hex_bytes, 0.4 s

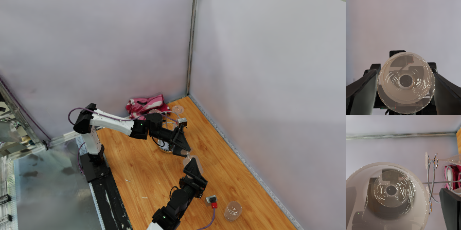R 85 836 425, 55 3 84, -5 100 0, 92. L 67 824 497, 92 5 -38, 4 -100 -5, 56. Camera 1174, 0 76 65, 100 0 0

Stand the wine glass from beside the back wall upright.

7FA7F980781480180792C7FF805800800800800D4B
